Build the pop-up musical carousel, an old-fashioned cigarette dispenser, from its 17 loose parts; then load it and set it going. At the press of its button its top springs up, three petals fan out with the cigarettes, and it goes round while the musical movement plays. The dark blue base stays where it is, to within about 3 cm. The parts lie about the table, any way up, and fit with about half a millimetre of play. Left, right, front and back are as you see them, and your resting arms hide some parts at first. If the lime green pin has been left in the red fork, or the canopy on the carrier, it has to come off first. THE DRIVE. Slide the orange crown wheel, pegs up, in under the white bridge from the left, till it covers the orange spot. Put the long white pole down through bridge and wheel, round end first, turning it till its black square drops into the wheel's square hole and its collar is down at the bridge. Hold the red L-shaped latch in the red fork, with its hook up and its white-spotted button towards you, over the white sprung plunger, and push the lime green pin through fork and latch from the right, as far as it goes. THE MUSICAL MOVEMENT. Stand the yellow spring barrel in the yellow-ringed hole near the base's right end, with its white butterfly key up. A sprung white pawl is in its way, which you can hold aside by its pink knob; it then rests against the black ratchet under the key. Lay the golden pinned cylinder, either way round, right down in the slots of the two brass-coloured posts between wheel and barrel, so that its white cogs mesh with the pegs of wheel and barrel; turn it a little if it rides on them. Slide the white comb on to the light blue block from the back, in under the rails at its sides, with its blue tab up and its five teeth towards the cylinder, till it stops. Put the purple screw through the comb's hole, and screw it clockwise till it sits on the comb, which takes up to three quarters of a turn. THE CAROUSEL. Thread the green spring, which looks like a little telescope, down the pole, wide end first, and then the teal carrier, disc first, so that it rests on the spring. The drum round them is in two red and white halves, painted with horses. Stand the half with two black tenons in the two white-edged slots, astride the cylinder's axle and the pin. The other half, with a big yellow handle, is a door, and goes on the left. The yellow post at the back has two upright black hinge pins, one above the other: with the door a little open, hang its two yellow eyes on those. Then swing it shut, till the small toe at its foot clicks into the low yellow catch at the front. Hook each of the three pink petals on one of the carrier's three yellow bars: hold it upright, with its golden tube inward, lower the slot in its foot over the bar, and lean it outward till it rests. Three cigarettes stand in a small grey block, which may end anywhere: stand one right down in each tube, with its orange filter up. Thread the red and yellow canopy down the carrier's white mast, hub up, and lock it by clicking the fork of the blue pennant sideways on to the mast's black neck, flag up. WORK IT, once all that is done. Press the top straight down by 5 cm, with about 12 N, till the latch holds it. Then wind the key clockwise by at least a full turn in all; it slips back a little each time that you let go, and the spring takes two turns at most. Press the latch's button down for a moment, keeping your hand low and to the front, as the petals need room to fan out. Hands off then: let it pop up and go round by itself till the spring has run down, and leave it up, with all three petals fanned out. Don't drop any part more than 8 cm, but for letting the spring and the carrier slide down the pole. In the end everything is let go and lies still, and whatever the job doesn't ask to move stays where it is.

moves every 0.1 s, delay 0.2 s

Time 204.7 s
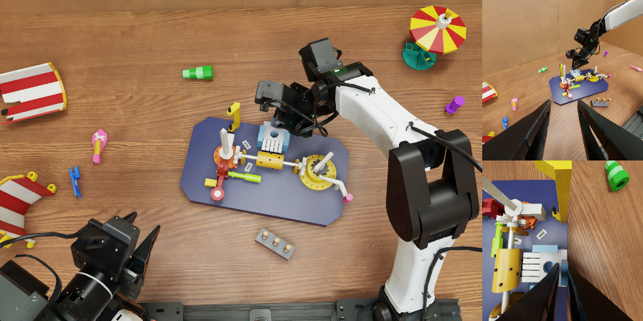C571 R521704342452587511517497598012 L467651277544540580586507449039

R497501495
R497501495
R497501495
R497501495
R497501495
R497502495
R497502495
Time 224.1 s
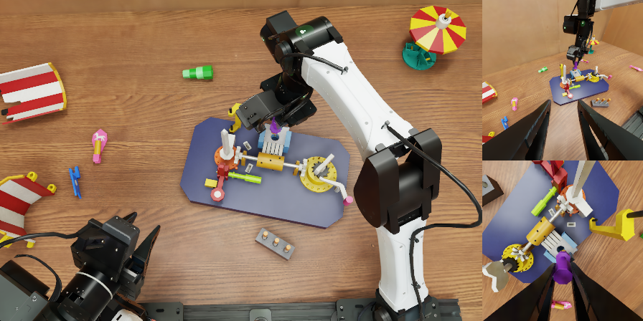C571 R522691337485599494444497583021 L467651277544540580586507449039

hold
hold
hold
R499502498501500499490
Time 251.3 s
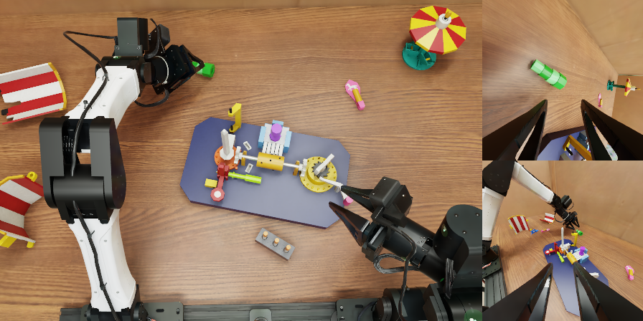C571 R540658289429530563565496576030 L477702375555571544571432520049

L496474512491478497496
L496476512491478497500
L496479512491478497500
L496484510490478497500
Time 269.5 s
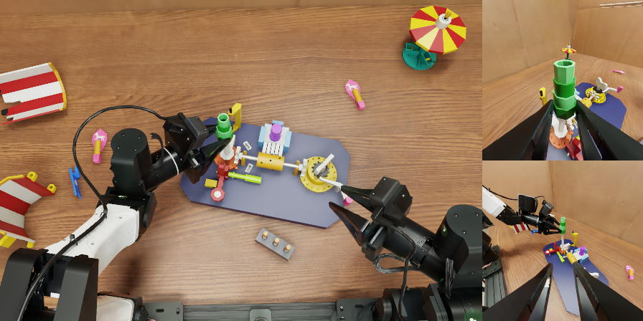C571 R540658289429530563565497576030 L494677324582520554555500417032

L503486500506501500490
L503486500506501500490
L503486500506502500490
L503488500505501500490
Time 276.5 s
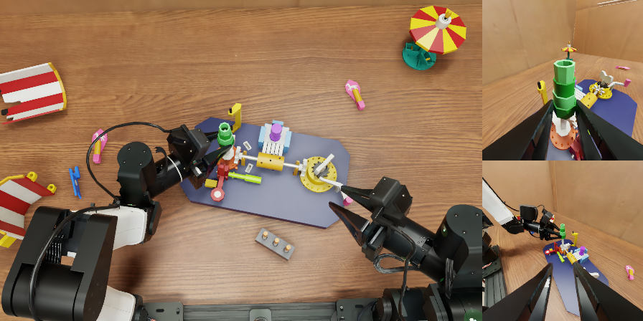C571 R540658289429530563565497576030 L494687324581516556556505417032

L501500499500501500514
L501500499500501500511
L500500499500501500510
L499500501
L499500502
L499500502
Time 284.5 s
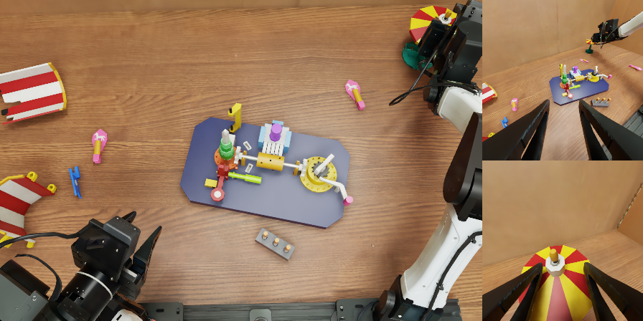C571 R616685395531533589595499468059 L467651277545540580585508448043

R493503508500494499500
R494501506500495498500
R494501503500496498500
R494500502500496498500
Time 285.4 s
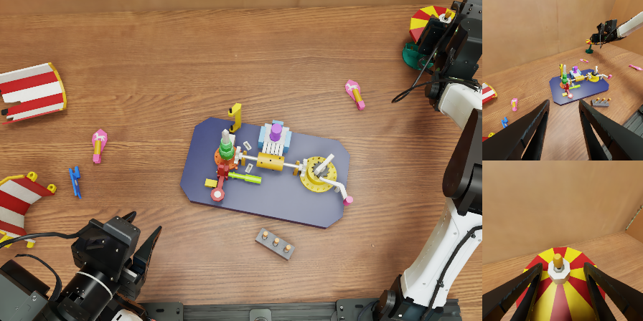C571 R616687397527533590596499472059 L467651277545540580585508448043

R498499501
hold
hold
hold
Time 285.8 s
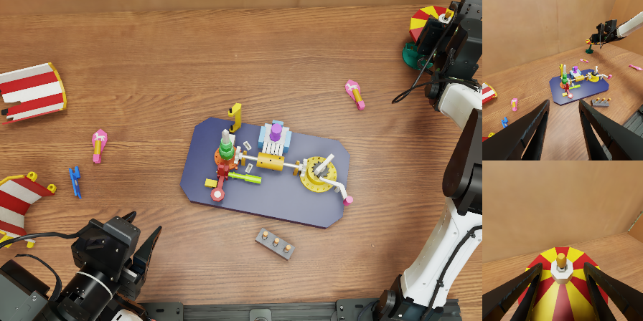C571 R615687398525533591597498474059 L467651277545540580585508448043

hold
R500500500500500500460
R500500500500500500460
R500500500500500500461
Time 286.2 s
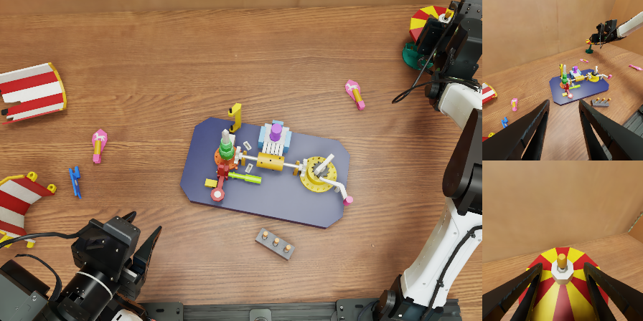C571 R615687398525533591597498474039 L467651277545540580585508448043

R500500500500500500474
R500500500500500500474
R500500500500500500474
R500497500
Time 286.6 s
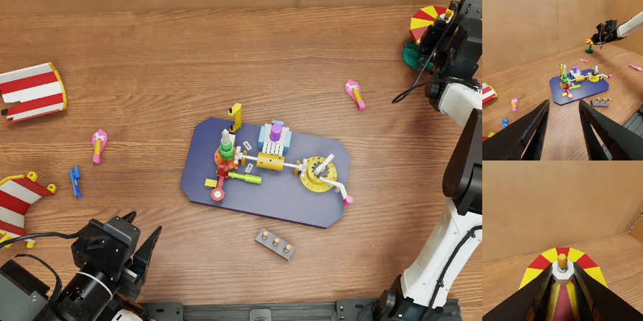C571 R615687398525533591597498474026 L467651277545540580585508448043

R500495500
R500487500
R500480499
R500473499
R499466498
R499459498503500499490
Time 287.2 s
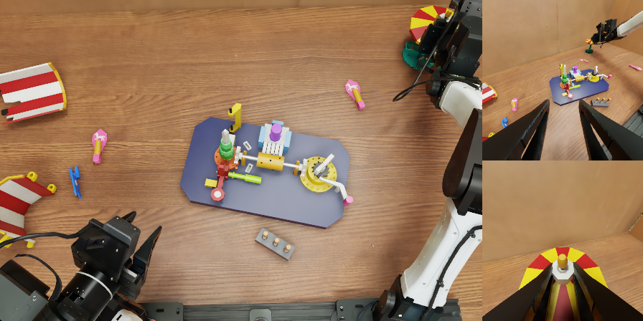C571 R615687398525536590597498474026 L467651277545540580585508448043

R499453497504500499490
R499446498506500498490
R499440499507500498490
R500436499508500498490
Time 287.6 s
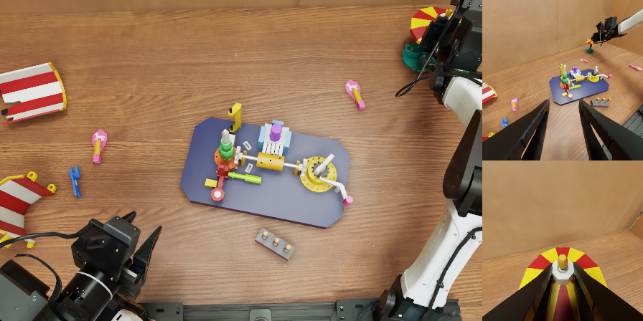C571 R615685398524540588597498474026 L467651277545540580585508448043

R500436498508500498490
R499446498507500498490
R499456498507500498490
R499464497506500498490
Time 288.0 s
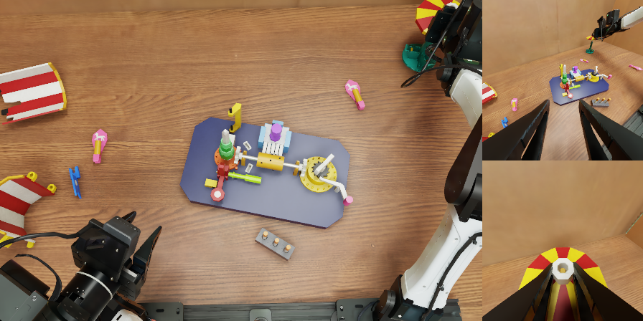C571 R615676398525539589597498474026 L467651277545540580585508448043

R499467496506500498490
R499467496506500499490
R499468496505500499490
R499471496505500499490
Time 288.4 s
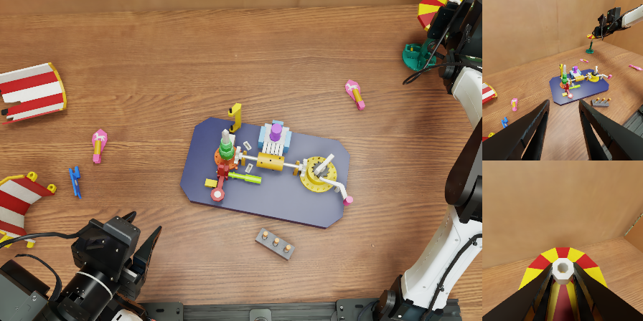C571 R615675398525538589597498474026 L467651277545540580585508448043

R499481498503500499490
R499493499
R500503500
R501505500
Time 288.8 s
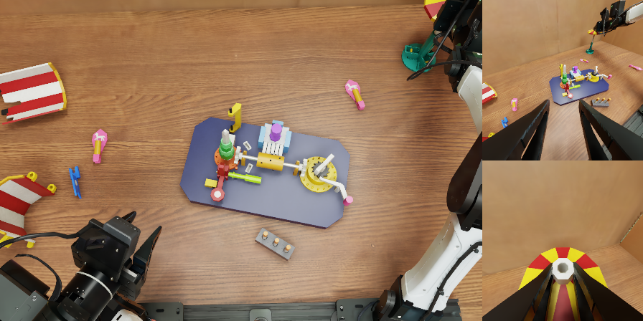C571 R615666398525533591597498474026 L467651277545540580585508448043

R501504500
R500504500
R500504501
R500504501
R500504501
R500503500
R501503500
R501503500
R500503501
R500503501
R500503500
R501503500
R501503500
R500503501
R501501491
R503500482
R502500467
R502495455
R501487460
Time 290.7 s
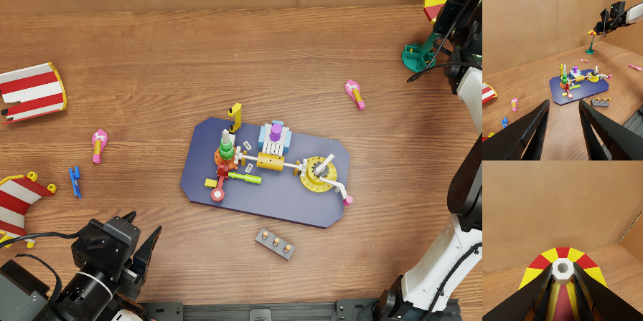C571 R615670394525535590597497474026 L467651277545540580585508448043

R500485460
R498492457
R505511461500505501490
R512524470500510501490
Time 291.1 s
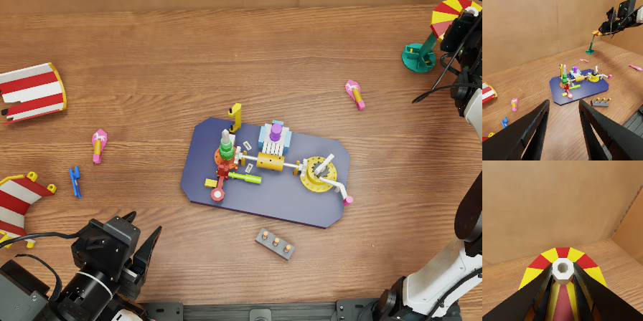C571 R616666382526534590596497473026 L467651277545540580585508448043

R515534476498513501490
R519543478497516502490
R521547480497519503490
R521552483496519504490
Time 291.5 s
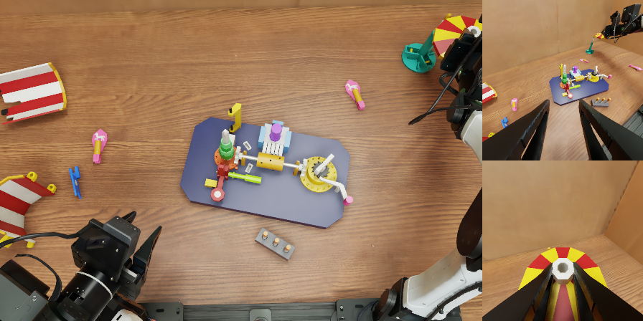C571 R619671375534530589594496466026 L467651277545540580585508448043

R520562480495520505490
R521562477496521504490
R519558476496521504490
R516558473496521504490
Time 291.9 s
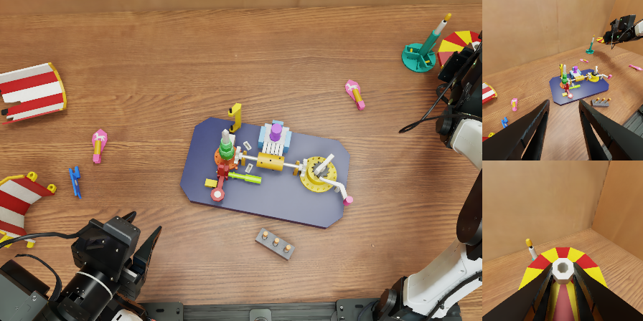C571 R625682373549529582586497450026 L467651277545540580585508448043

R513555472497520503490
R509550473497517503490
R505548477496513503490
R502543482497509503490
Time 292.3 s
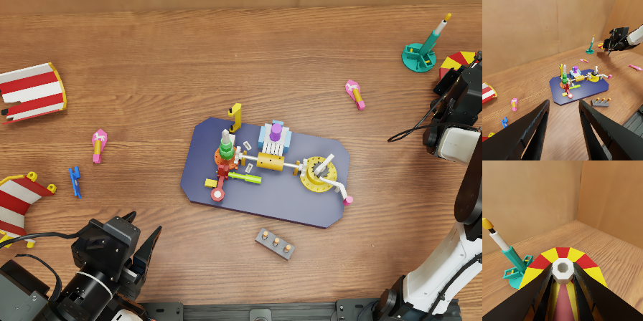C571 R631694368562530572576497435026 L467651277545540580585508448043

R499539485497506502490
R497537486496504503490
R496533487496503503490
R495527488497503502490
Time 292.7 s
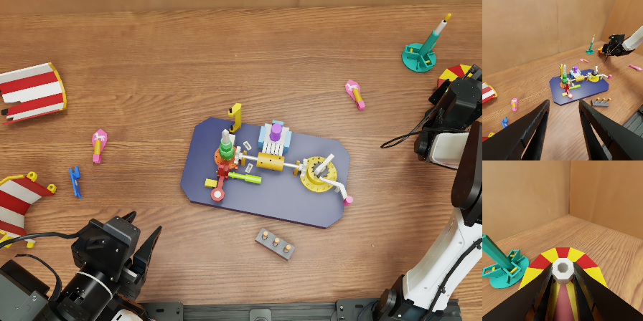C571 R632702366567530568572497431026 L467651277545540580585508448043

R495526489497502502490
R494527489496502502490
R495527489496502503490
R495525489497502503490
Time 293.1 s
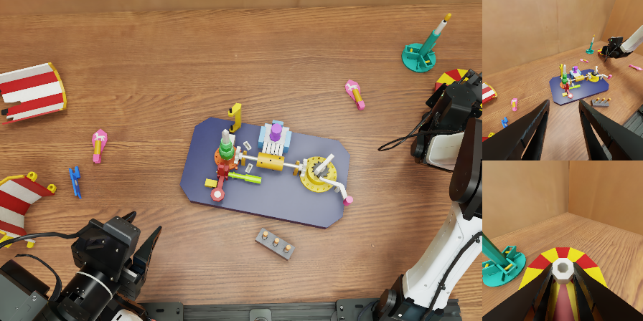C571 R632705366567530568572497430026 L467651277545540580585508448043

R495522489497502502490
R495521489497502502490
R495521490497502502490
R495519490497501502490
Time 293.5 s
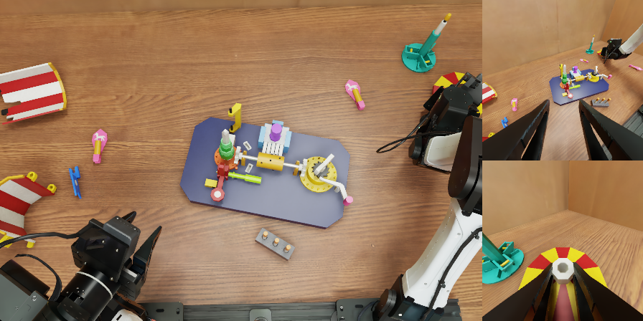C571 R632708365567530567571497430026 L467651277545540580585508448043

R495518490497501502490
R494516490497501502490
R494516490497501502490
R495516490497501502490
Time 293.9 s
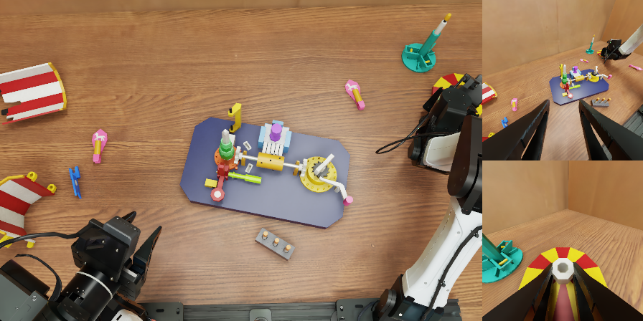C571 R632708365567530567571497430026 L467651277545540580585508448043

R496514492498501502490
R498509494
R499504497
R499501499
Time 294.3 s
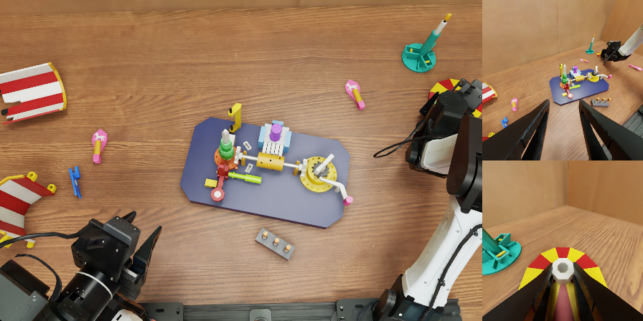C571 R631712363567533566571497430026 L467651277545540580585508448043

hold
hold
hold
R499501499499500500516
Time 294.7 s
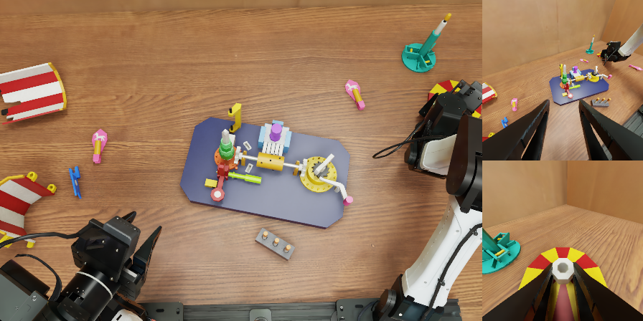C571 R631712363568532566570497429026 L467651277545540580585508448043

R500501499499500500516
R500501500499500500514
hold
hold
hold
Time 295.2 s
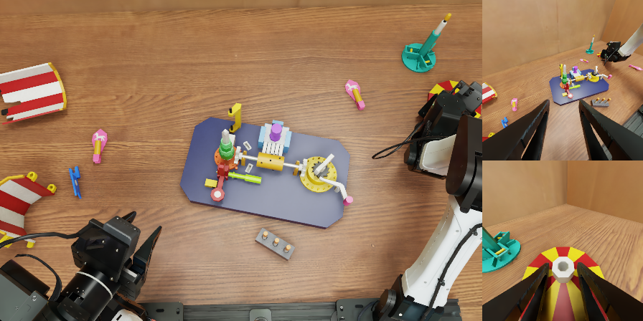C571 R631712363568533566571497429041 L467651277545540580585508448043

R495496495
R489492488
R483490483
R481486480
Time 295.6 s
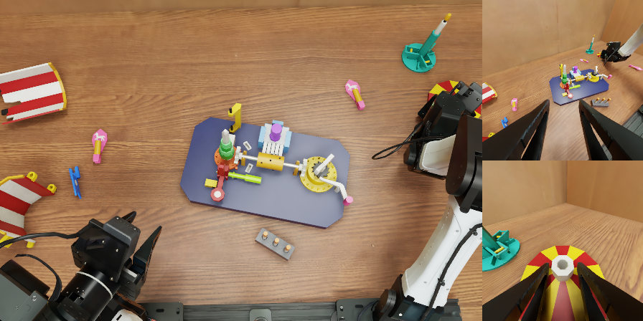C571 R630713361568533566570496429041 L467651277545540580585508448043

R484482486501500500500
R486477493502499500500
R491472509502497501500
R494471520500495501500
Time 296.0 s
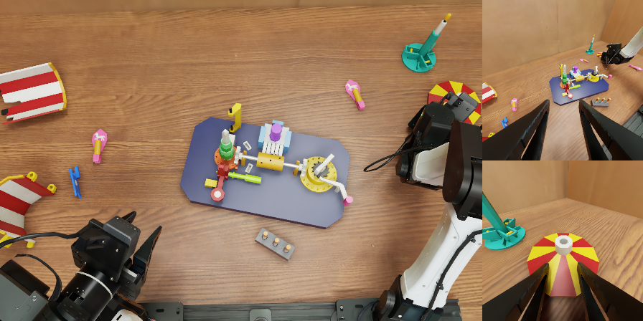C571 R623713355566537565572494430041 L467651277545540580585508448043

R498461540498492502500
R499445561498488503500
R499444553504489501509
R496436551504486502509
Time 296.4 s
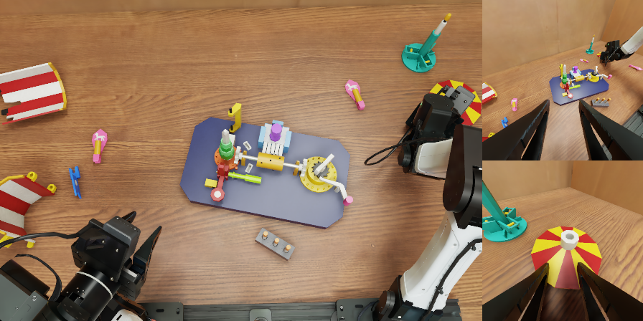C571 R622713361561551560575487435041 L467651277545540580585508448043

R494440547496484504500
R492434551496481505500
R495436542504485503500
R493443535502484504500
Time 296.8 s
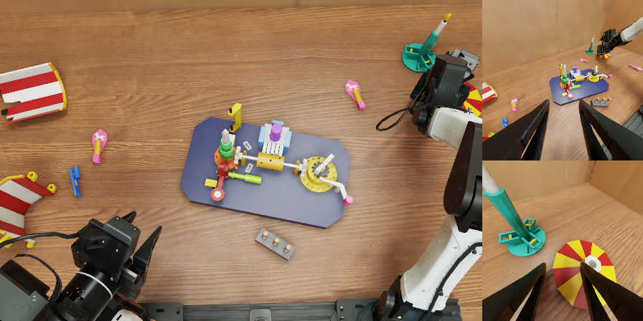C571 R620703374550562561583486446049 L467651277545540580585508448043

R490458527496483506500
R489456532496481507500
R488468531496480509500
R486485526493480511500
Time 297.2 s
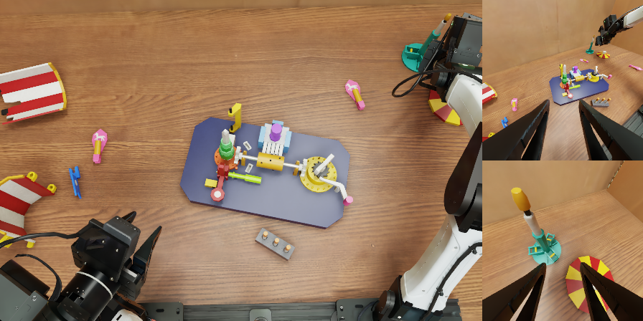C571 R616690381537569562590489459049 L467651277545540580585508448043

R490493519497485508500
R496496519502489505500
R499497516504493502500
R502498515503495501500
